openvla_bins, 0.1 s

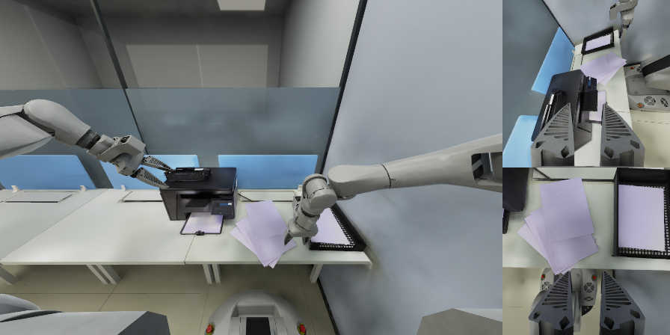R 190 325 614, 0 78 63, 100 -1 2, 73. L -358 44 597, 49 50 72, 10 79 -61, 73. Base. Camera 714, 0 -89 -46

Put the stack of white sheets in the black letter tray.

128 128 128 128 128 128 154 128 128 128 128 128 128 156 132 129 128
